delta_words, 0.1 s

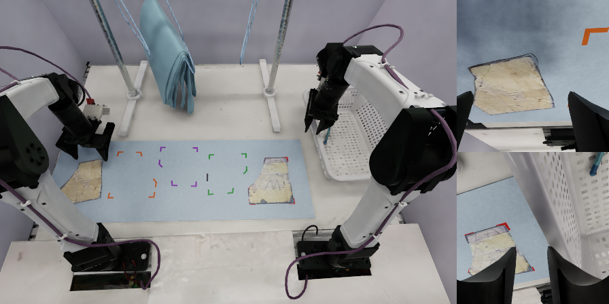R 281 574 372, 6 100 7, 96 -4 -27, 30. L -423 641 302, -2 99 -11, 100 1 -8, 90. Camera 692, 2 90 44, 100 -3 0

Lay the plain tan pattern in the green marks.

R right 31 up 24 away 29 tipaway 9 cw 1 tipright 2 open 1 L left 7 up 8 away 4 tipaway 4 ccw 4 tipright 1 open 1
